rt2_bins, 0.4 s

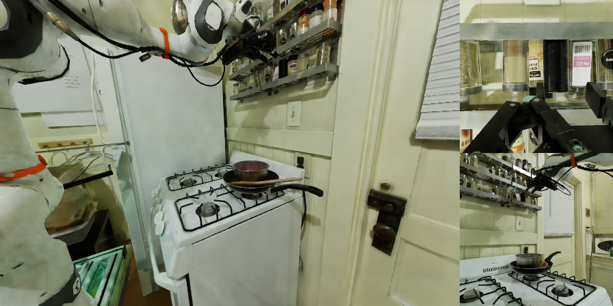R 733 113 576, 92 11 -37, -12 99 0, 49. Camera 304 -420 327, 39 90 -21, 91 -41 -5

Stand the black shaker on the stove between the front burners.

0 163 133 115 128 128 128 111
